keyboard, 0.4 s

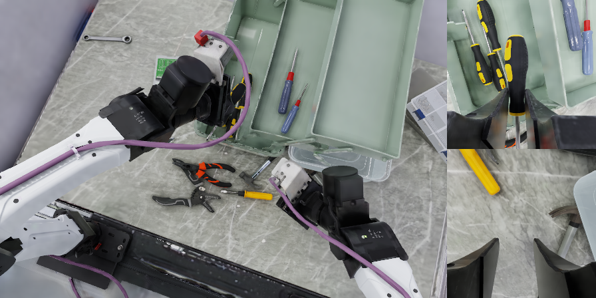R 181 683 27, -33 87 36, 61 -9 78, 38. L 14 586 224, 58 63 51, 81 -36 -47, 18. Camera 763, 1 98 21, 100 -1 0

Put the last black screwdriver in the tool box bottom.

R> a16 f9 w5 k2 q8 l1 x1 L> d5 f30 w32 k2 q3 l1 x18
